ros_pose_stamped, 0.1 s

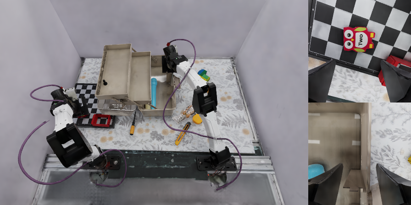R 562 -76 105, 67 4 -74, 4 -100 -1, 60. L 251 453 83, 49 16 -86, 30 -95 0, 83. Camera -190 -3 947, 52 3 -86, 1 -100 -2
right_pose: {position: {x: 0.5616, y: -0.0764, z: 0.1054}, orientation: {x: -0.932, y: -0.017, z: -0.362, w: 0.012}}
right_gripper: {position: 0.0599}
left_pose: {position: {x: 0.2514, y: 0.4525, z: 0.0826}, orientation: {x: -0.953, y: -0.146, z: -0.262, w: 0.042}}
left_gripper: {position: 0.0834}

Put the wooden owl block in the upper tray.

right_pose: {position: {x: 0.5671, y: -0.0839, z: 0.1151}, orientation: {x: -0.927, y: -0.015, z: -0.374, w: 0.007}}
right_gripper: {position: 0.0600}
left_pose: {position: {x: 0.2729, y: 0.4583, z: 0.1052}, orientation: {x: -0.937, y: -0.128, z: -0.322, w: 0.045}}
left_gripper: {position: 0.0837}
